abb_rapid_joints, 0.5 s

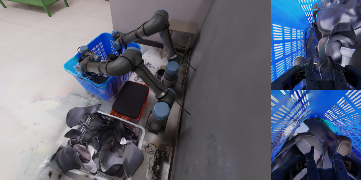R joints -92 -120 -94 -66 92 146, 590 -372 230, -17 5 -98, -50 85 13, 35. L joints -99 -140 -60 -64 94 1, 787 -20 241, 10 5 -99, -19 -98 -7, 36. Camera 41 641 1158, 20 -55 -81, -94 -35 0
T_ROB_R: MoveAbsJ [-91.9,-120.4,-93.7,-65.8,92.3,145.8], vmax, fine, tool0;
T_ROB_R: g_MoveTo 34.7;
T_ROB_L: MoveAbsJ [-99.3,-140.2,-60.4,-63.8,93.8,0.9], vmax, fine, tool0;
T_ROB_L: g_MoveTo 36.2;

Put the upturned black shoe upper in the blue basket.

T_ROB_R: MoveAbsJ [-90.7,-114.6,-87.5,-75.4,84.2,144.4], vmax, fine, tool0;
T_ROB_R: g_MoveTo 35.0;
T_ROB_L: MoveAbsJ [-99.1,-132.3,-60.7,-71.8,95.7,1.0], vmax, fine, tool0;
T_ROB_L: g_MoveTo 37.0;
